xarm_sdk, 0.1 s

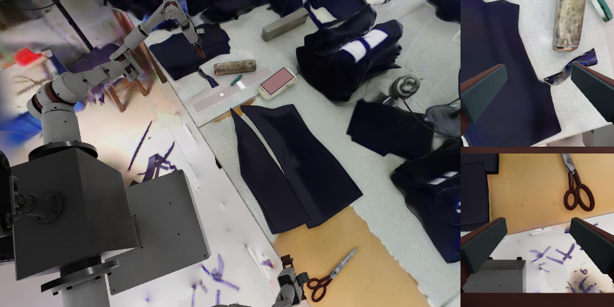R 614 -398 127, 38 0 -93, 0 -100 0, 78. L 596 666 112, 30 -3 -95, -12 -99 0, 78. Base. Camera 434 -200 1093, 11 30 -95, 94 -34 0
right.set_servo_cartesian([614.5, -398.2, 126.6, -179.7, -22.3, -0.2])
right.set_gripper_position(850)
left.set_servo_cartesian([596.4, 666.2, 112.3, -179.7, -17.4, -7.0])
left.set_gripper_position(850)
base.move(0.0, 0.0, 0.0)

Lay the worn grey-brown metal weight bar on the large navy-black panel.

right.set_servo_cartesian([614.4, -398.2, 126.4, -179.8, -22.2, -0.2])
left.set_servo_cartesian([596.4, 666.2, 112.3, -179.6, -17.4, -7.0])
base.move(9.5, -3.1, -0.4)
